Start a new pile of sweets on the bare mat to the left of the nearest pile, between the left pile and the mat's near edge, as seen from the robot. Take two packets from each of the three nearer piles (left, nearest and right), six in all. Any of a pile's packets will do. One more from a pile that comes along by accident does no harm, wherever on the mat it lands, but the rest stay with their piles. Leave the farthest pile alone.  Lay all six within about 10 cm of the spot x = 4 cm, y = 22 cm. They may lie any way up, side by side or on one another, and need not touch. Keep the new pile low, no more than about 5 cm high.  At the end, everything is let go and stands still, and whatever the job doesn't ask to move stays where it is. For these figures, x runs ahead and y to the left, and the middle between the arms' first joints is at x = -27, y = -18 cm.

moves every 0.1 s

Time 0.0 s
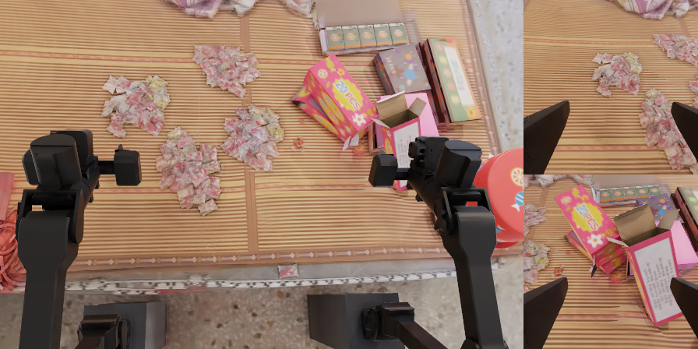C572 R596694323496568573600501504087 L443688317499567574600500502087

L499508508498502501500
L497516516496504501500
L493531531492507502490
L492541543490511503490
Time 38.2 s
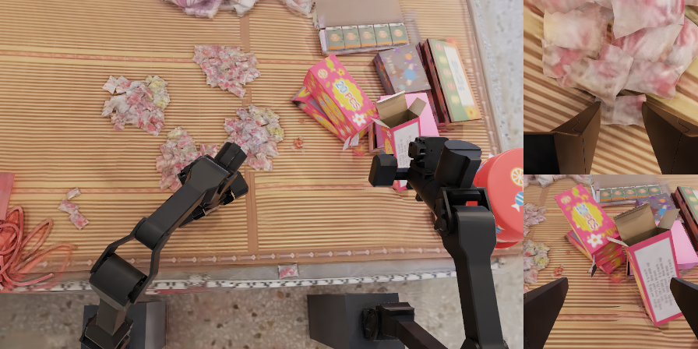C572 R596694323496568573600501504087 L496751304499600498587501549033

L500499500500500500494
L501497500500500500495
L500493500500500500507
L500488501
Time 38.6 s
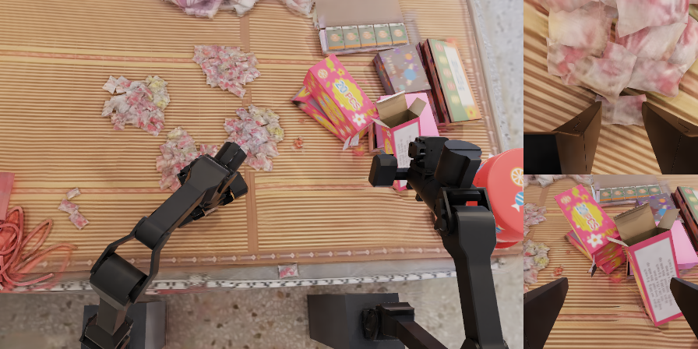C572 R596694323496568573600501504087 L496750303498600496587503549032

L498484501
L496481501
L492482501
L489485501
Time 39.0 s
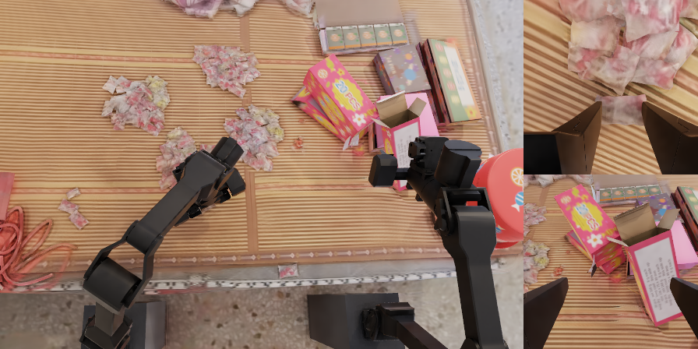C572 R596694323496568573600501504087 L493743303498600496587503550032

L492491501
L498496501
hold
L501498501
hold
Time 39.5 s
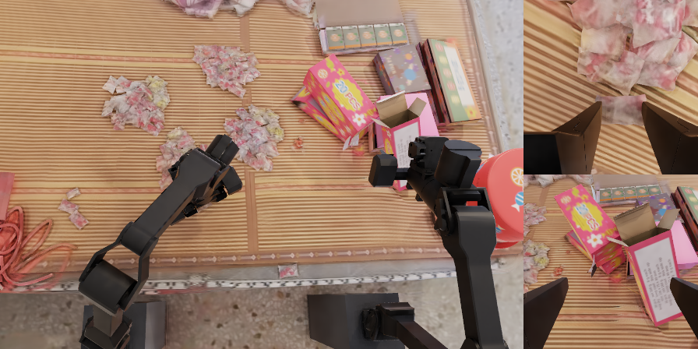C572 R596694323496568573600501504087 L492742304499600497587503550032

hold
hold
hold
L490498500500502500500
L480495500500505500500
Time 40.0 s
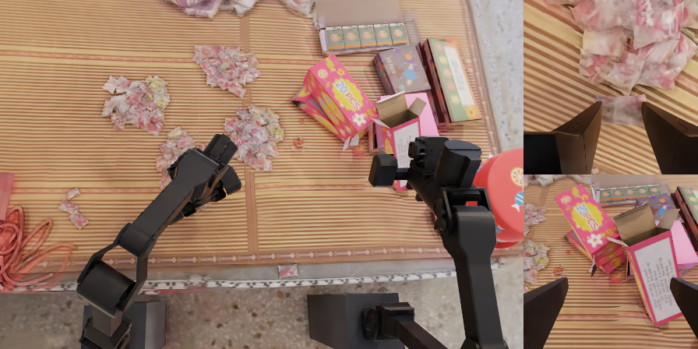C572 R596694323496568573600501504087 L490741304499600497588502548032

L456497500500510500500
L439499499500514500500
L429501500500518500500
L429500500500520501500
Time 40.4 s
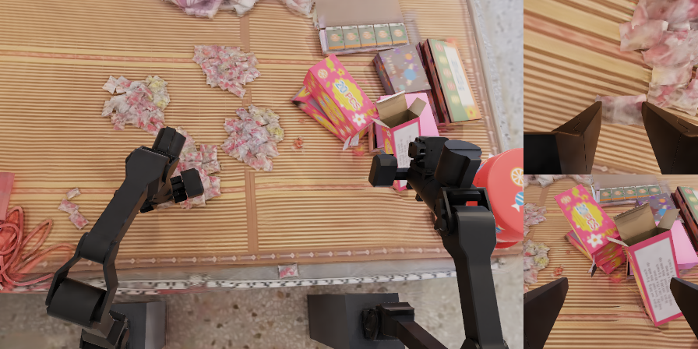C572 R596694323496568573600501504087 L466740303500600497596501529032

L428500500500522501500
L428500499500523500500
L429500500500523500500
L431501499499522500500
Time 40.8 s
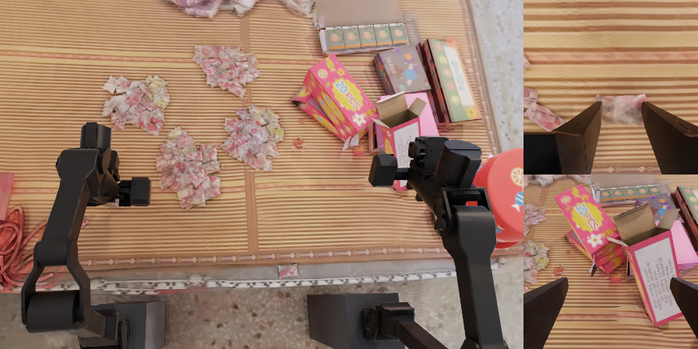C572 R596694323496568573600501504087 L438740303500600496600500498032

L443507500500519500500
L455514500500517500500
L475518499500512500500
L489518499499509500500
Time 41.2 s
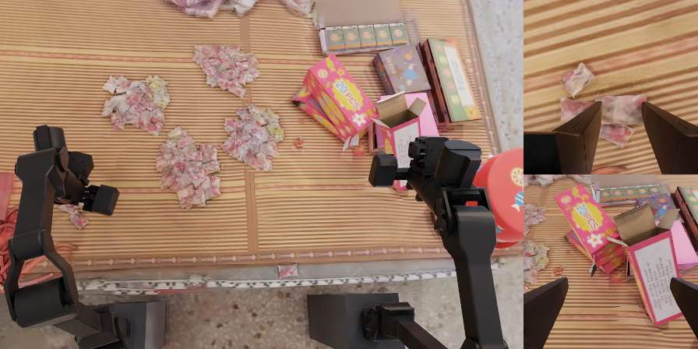C572 R596694323496568573600501504087 L422745303501600496598498478032

L498511500499504500514
L499505500500501500514
L500502500500500500509
hold
